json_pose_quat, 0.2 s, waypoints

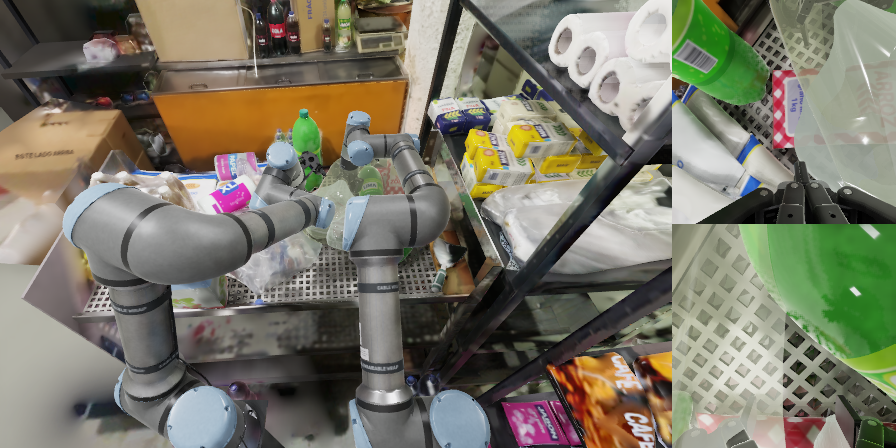R 812 -31 52, -5 15 -99, -72 -69 -7, 70. L 699 123 145, 45 -3 -89, -67 -67 -32, 0. Camera -120 -25 940, 65 2 -76, 1 -100 -2
{"right": {"position": [0.812, -0.031, 0.052], "rotation": [0.060, -0.917, 0.391, 0.053], "gripper": 0.070}, "left": {"position": [0.699, 0.123, 0.145], "rotation": [0.080, -0.886, 0.400, -0.220], "gripper": 0.000}}

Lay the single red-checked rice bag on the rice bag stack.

{"left": {"position": [0.697, 0.121, 0.119], "rotation": [0.108, -0.892, 0.387, -0.208]}}
